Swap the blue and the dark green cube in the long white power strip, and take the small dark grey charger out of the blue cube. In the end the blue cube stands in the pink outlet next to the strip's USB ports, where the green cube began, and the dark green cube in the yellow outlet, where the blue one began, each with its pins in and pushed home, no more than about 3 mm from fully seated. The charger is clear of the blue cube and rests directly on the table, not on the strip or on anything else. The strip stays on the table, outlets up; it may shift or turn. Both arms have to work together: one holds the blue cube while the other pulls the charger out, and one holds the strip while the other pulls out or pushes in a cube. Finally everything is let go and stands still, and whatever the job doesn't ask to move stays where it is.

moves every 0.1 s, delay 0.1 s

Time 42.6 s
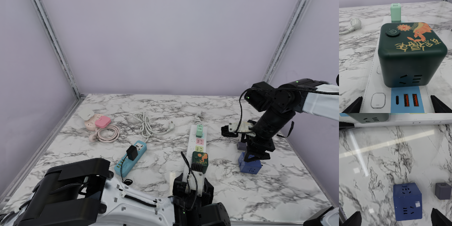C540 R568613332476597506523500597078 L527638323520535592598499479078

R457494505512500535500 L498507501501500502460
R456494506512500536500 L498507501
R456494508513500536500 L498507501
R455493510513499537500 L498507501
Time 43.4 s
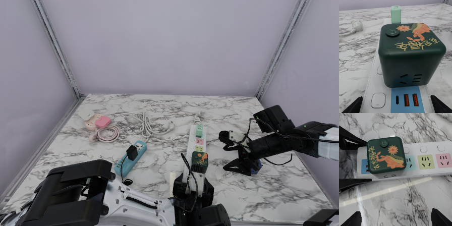C540 R552621329431570520528500596078 L527637323519532593598500480078

R476489507509497520500 L499507499498501502490
R480490505508497516500 L498507499498501502490
R484493502506497513500 L498507499498501502490
R486495501504497511500 L499506499
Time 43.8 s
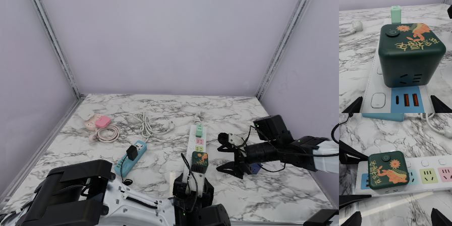C540 R548622330424561523528499596078 L527637323519532593598500480078

R488497500503497510500 L498507499498501502490
R489498500503497510500 L499507499
R489499498503497510500 L499506499
R490496499503496509500 L499506499
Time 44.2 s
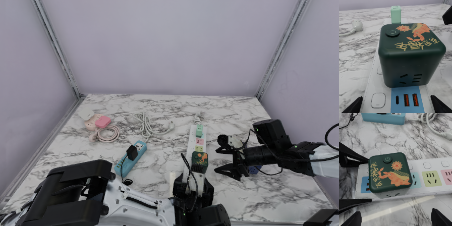C540 R547625330422558523529501596078 L527637323519532593598500480078

R490493500503496508500 L499506499
R491490502504496507500 L499506498
R492490501504497506500 L499506498
R493491501503497505500 L499506498
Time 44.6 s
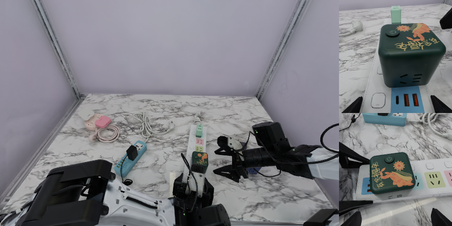C540 R546625330420556523528501596078 L527637323519532593598500480078

R494492500503497505500 L499506499
R495493500503497504500 L499506499
R496495500502498503500 L499506499
R498498500 L499506498
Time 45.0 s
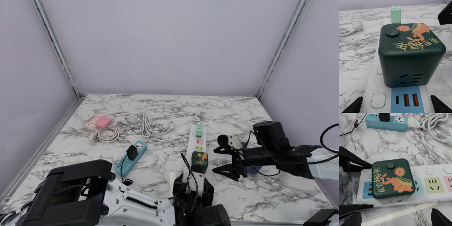C540 R545623330418553522526500596078 L527637323519532593598500480078

L499506498
L499506499
L499506499
L499506499
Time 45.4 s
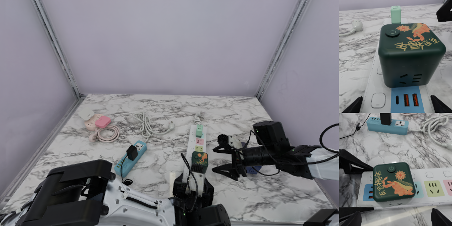C540 R544622330417551522525500597078 L527637323519532593598500480078

L499506498
R492504504501497501500 L499506499
R483506507502494502500 L499506499
R475510510502493502500 L499506499
R471506512504493502500 L499506498
R471499513506495503500 L497514497496502504490
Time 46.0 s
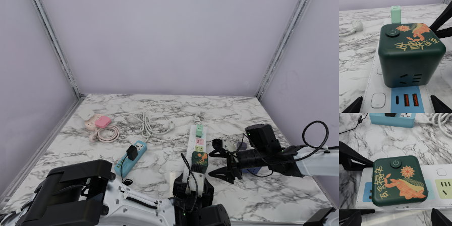C540 R540630329417554514520505598078 L527637323519532593598500480078

R472496513506496503500 L496521496494503506490
R481493512505499503500 L493532494492505510490
R488491512505500503500 L491542491489506513490
R493489511504501502500 L487552489487507516490
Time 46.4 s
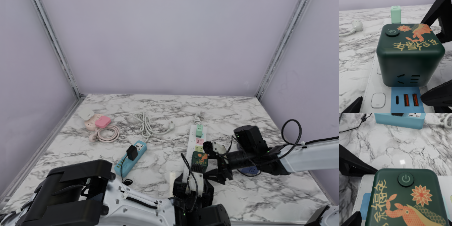C540 R534632329416553511515504599078 L527637323519532593598500480078

R495489510504501502500 L484563486484508519490
R495490510503501501500 L482569485482509521490
R496491510503501501500 L479575483481510523490
R496491509503501501460 L479575483481510523490
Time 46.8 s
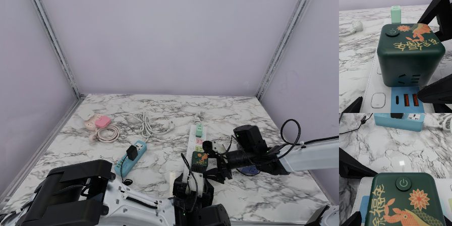C540 R533631331415552512515502599078 L527637323519532593598500480078

R498496505502501500460 L479575483481510523490
R500500502501501500460 L479574484481510523490
R500500501501500500460 L479575484481510523490
R500500501501500500460 L479575483481510523490
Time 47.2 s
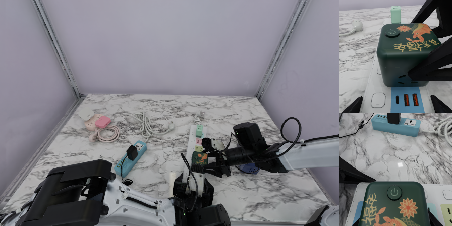C540 R533629332415551513516501599058 L527637323519532593598500480078

R500500501501500500460 L479574483481510523490
R499490502502500501490 L479575483481510523490
R497481503504499503490 L479575484481510523490
R494471505507498506490 L479574483481510523490
R491462507511497509490 L479575484481510523490
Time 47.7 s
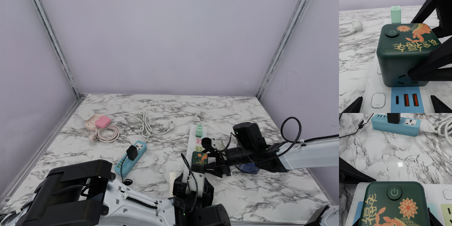C540 R533629332415552513516501599058 L527637323519532593598500480078

R488452509514496512490 L479575483481510523490
R485443511517495515490 L479575483481510523490
R482433513520493518490 L479575483481510523490
R479424515524492521490 L479575484481510523490
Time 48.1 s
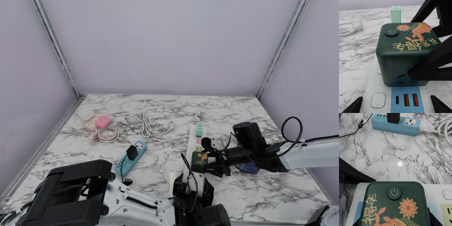C540 R533629332416552514516501599058 L527637323519532593598500480078

R478415515524492522490 L479574484481510523490
R478405516525492522490 L479575483481510523490
R478396516525492522490 L479575483481510523490
R478389515525492522490 L479575483481510523490
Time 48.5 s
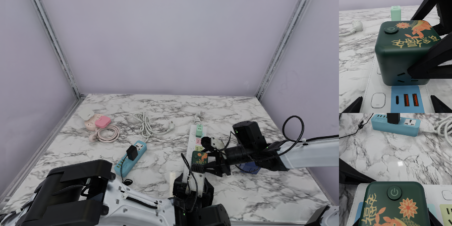C540 R531622333413547514515498599058 L527637323519532593598500480078

R488415518517496514490 L479575484481510523490
R502463513502499503490 L479575483481510523490
R513503516492502495490 L479575483481510523490
R520520521488504492490 L479575483481510523490
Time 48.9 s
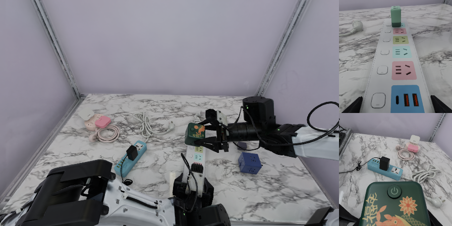C540 R526599340408533519514484598058 L527637323519532593598500480078

R522527524489504492490 L479575484481510523490
R521528522490503493490 L479574484481510523490
R518528519492502494490 L479574484481510523490
R516528516493501495490 L479575483481510523490
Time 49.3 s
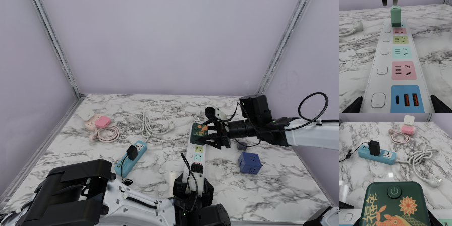C540 R532608348412543521521494598058 L527637323519532593598500480078

R513529512493501495490 L479575483481510523490
R511531510493502495490 L479575483481510523490
R507520505496501497490 L479575484481510523490
R505509503 L479574484481510523490
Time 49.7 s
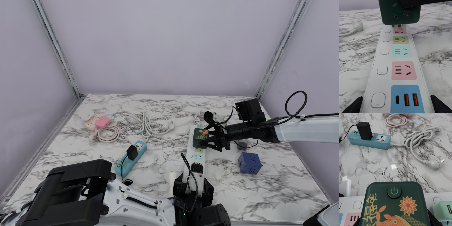C540 R536620351416551519524502597058 L527637323519532593598500480078

R504499503 L479575483481510523490
R504497503 L479574483481510523490
R504496503 L479574483481510523490
R504496503 L479575484481510523490
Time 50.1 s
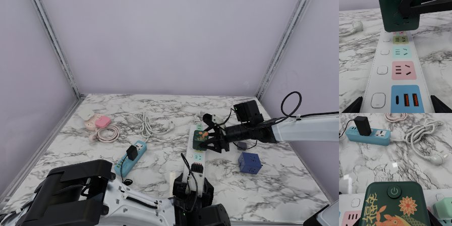C540 R536621352417552519524502597058 L527637323519532593598500480078

R502497501 L479575484481510523490
R501497500 L479575483481510523490
R499497499 L479575483481510523490
R499497499 L479575483481510523490
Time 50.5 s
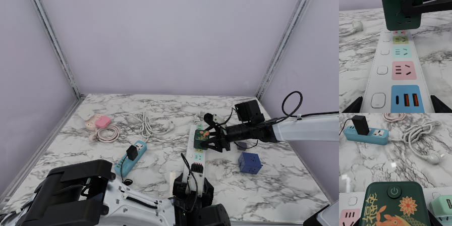C540 R537621352417552520524501597058 L527637323519532593598500480078

R499497499 L479575484481510523490
R499497499 L479574484481510523490
R499497499 L479574483481510523490
R499497499 L479575483481510523490
R499497499 L479575483481510523490
R499497499 L479574484481510523490
R499498500 L479575484481510523490
L479575483481510523490
